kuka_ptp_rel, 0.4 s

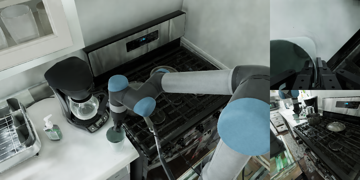R joints -164 -84 119 -122 -84 -23, 392 284 135, -7 9 -99, 63 -76 -11, 4. Camera -59 516 991, 53 -38 -75, -58 -81 0

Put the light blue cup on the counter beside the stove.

PTP_REL {A1 -0.02, A2 0.54, A3 0.39, A4 -0.89, A5 0.00, A6 0.01}
GRIP(0.0)
